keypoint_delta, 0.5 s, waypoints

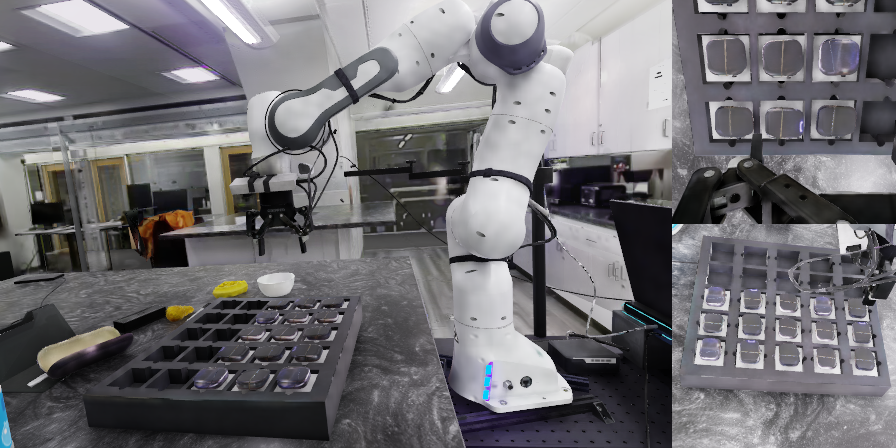R -133 165 812, 1 100 -1, -98 1 18, 90. Camera 349, -1 13 99, 100 8 0

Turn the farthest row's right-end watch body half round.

R502499502504500501495499502
